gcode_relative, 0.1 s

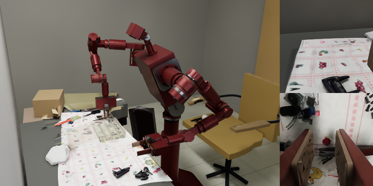R 398 -244 39, 0 0 -100, 100 -1 0, 16. L 377 421 148, 100 1 -7, 1 -100 -1, 74. Base. Camera 728 1544 869, -29 -89 -34, -95 31 0

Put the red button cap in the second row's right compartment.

T1 G91 G1 X0.2 Y-0.7 Z-4.1 A0.0 B0.0 C0.0 S15.0
